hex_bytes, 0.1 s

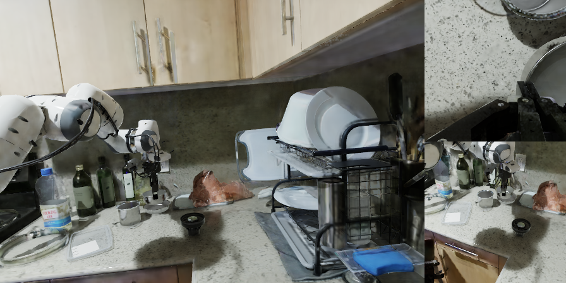R -291 372 1095, -3 100 2, -30 -3 95, 2. Camera 474, -1 13 99, 100 8 0

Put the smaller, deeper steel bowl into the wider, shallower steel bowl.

80A8428028067FC7FEFFC
